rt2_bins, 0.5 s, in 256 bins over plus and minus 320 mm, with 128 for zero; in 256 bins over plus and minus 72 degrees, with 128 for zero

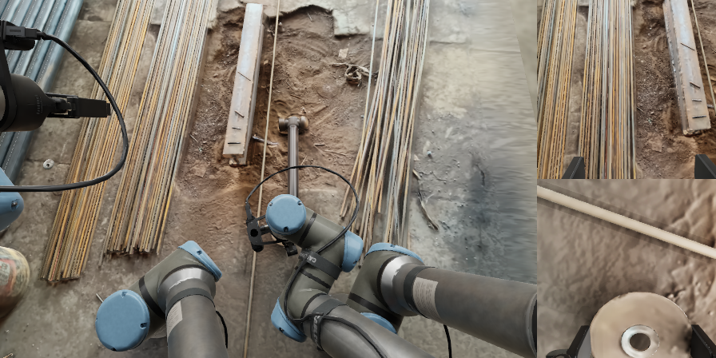R 230 -75 19, 0 -1 -100, 94 34 0, 79. L 374 303 419, 48 -2 -88, -1 -100 2, 88. Camera 137 -55 848, 29 5 -96, 8 -100 -2

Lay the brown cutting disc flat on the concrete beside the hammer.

0 128 128 126 128 128 128 141 128 128 128 128 128 128 0
